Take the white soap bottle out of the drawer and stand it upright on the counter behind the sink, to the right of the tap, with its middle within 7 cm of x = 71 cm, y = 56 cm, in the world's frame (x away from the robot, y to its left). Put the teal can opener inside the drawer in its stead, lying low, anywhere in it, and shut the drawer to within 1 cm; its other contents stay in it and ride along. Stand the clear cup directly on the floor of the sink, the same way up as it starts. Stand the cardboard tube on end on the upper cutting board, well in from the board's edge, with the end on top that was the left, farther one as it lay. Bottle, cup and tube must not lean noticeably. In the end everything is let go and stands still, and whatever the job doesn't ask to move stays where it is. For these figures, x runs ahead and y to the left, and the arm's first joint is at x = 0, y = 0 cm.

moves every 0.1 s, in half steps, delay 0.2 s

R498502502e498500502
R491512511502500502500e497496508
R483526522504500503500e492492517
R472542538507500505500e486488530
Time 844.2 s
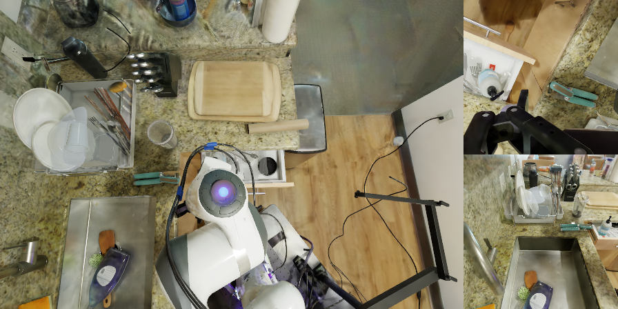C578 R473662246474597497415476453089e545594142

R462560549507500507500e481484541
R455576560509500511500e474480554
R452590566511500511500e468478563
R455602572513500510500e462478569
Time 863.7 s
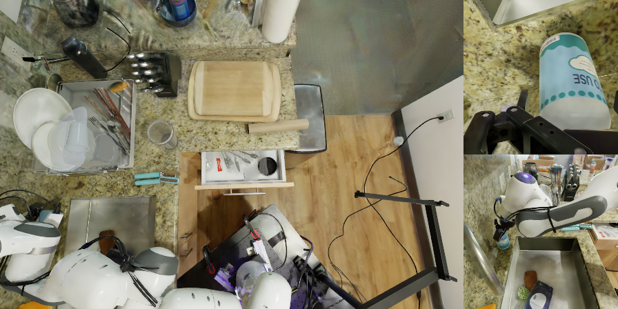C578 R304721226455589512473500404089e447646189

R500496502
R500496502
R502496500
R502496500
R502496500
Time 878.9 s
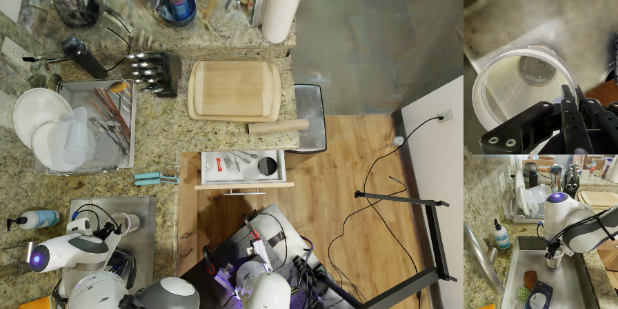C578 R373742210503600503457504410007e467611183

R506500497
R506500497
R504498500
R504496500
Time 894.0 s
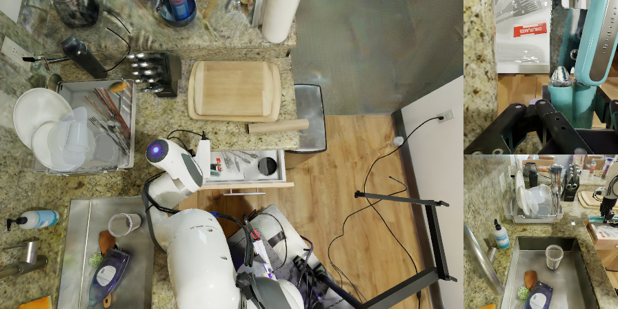C578 R465726278514599499504498400048e502594193

R658502523
R625526519504496500490
R597544516
R558546515
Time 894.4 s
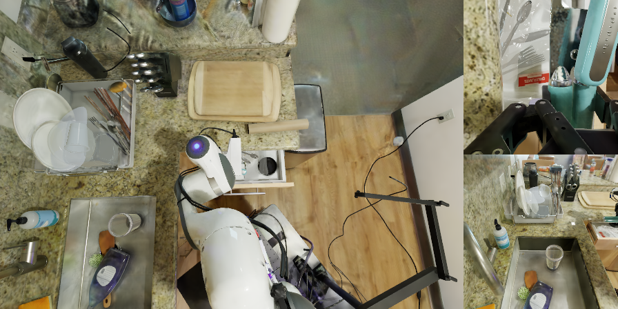C578 R490728281514599499502498400048e510592191

R534544516502494500490
R517528520502494498490
R511514523
R507504523
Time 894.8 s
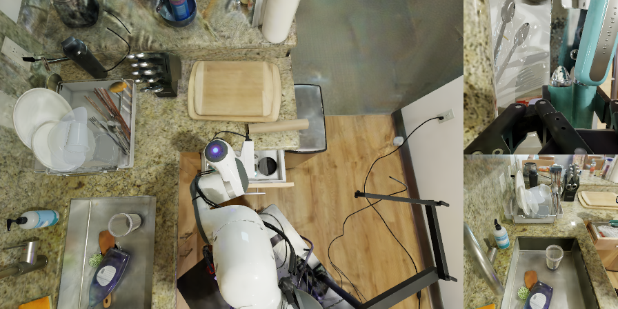C578 R499734280513599499502499400048e511592193

R507498523
R507496523
R507496523
R507496521
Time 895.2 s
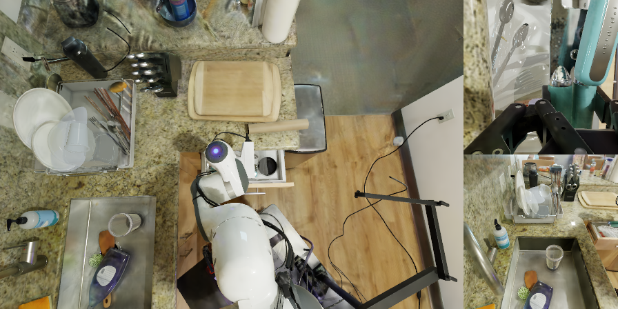C578 R500736280514599499502499400048e510593195

R504498518
R501500512
R501502506
hold
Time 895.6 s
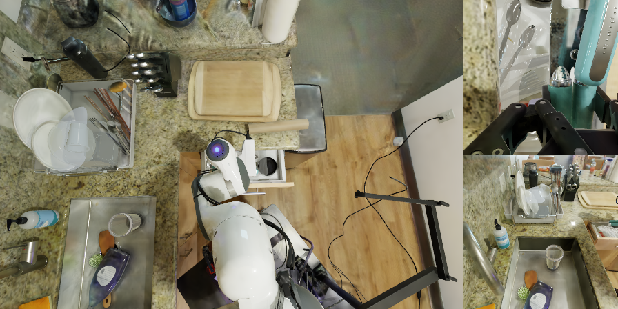C578 R501735283514599500504500400048e510593195

hold
hold
hold
hold
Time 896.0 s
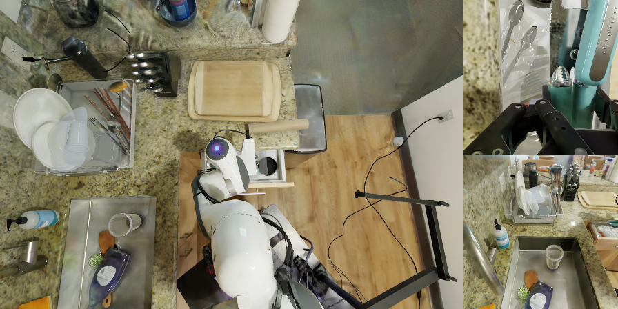C578 R501736283514599500504500400048e510594196

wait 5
R498518498
R498538500
R498566500
R496592502
R496598500
R494602501
R494598503
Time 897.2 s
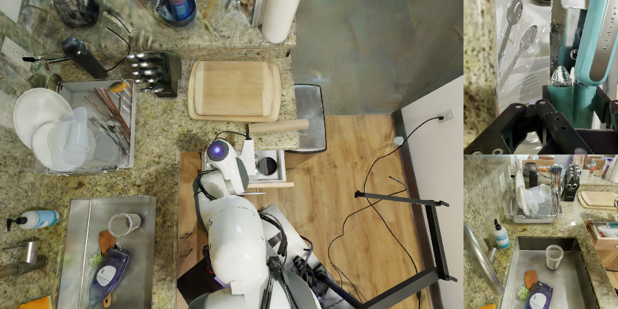C578 R501743283515599500504500400048e507596200

R493572505
R495564507
R495556509
R497554508
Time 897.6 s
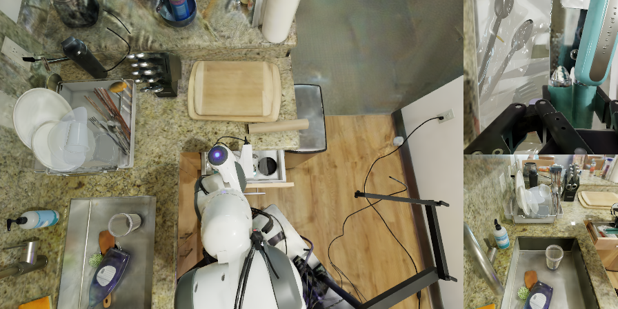C578 R501755283516599500505499400048e502602208

R497550506
R497544504
R497538504
R496534502
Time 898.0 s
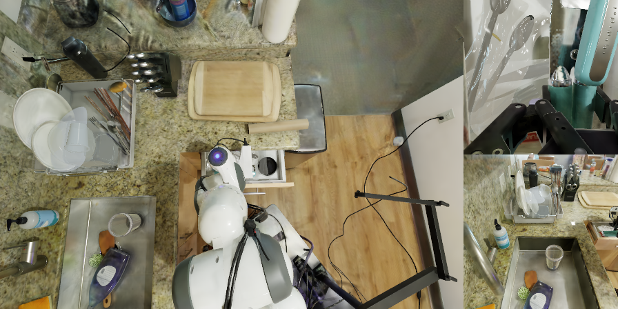C578 R501762283516599500505500400048e499606213

R496532502
R496530502
R496530502
R494526501
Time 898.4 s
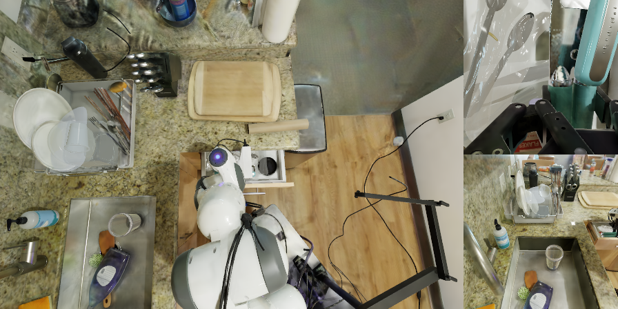C578 R501765283516599500505500400048e498608215

R494520501
R494514501
R496510500
R496510500
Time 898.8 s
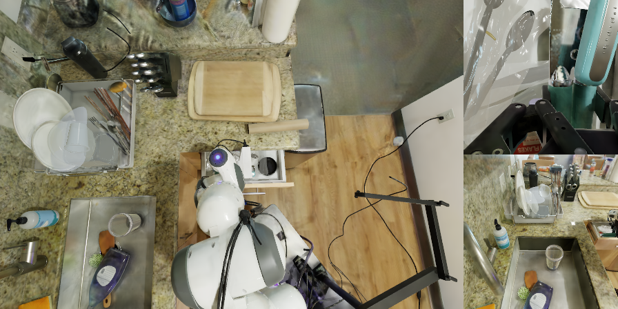C578 R501768284516599500505500400048e498610217

R498508500
R500506500
R500504500
hold
